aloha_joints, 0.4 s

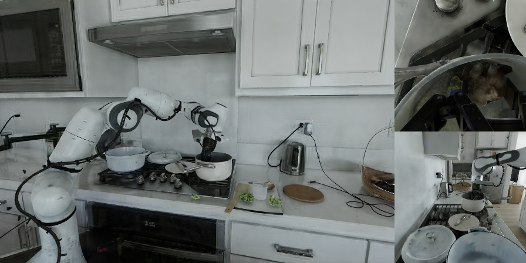R joints 0 31 2 -76 13 96 24, 664 73 110, -18 24 -95, 45 88 13, 43. Camera 52 -815 476, 54 83 -16, 84 -55 -1
[-0.004, 0.533, 0.029, -1.320, 0.221, 1.680, 0.418, 0.50]

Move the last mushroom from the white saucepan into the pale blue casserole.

[-0.018, 0.548, 0.023, -1.126, 0.207, 1.526, 0.432, 0.50]
